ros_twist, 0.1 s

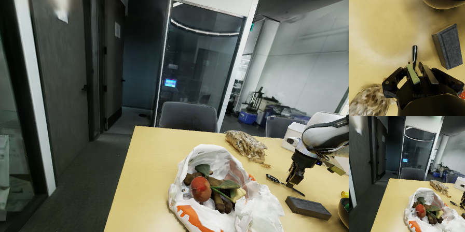R 545 -128 27, 1 0 -100, -75 67 -1, 33. Camera 97 518 444, 93 -14 -33, -9 -98 16

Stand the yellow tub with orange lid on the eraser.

twist: {linear: {x: -0.044, y: -0.182, z: 0.183}, angular: {x: 0.25, y: -0.20, z: 0.05}}
gripper: {position: 0.072}
